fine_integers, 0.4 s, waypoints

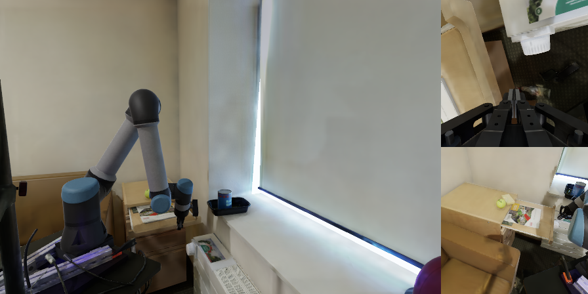R 411 -126 -33, 25 34 -91, -73 -55 -41, 1. Camera -458 -813 531, 88 45 -13, 46 -89 1
41102,-12585,-3339,-24398,11829,-1098,148

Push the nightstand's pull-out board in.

43585,-10325,-3468,-24407,11826,-1122,18
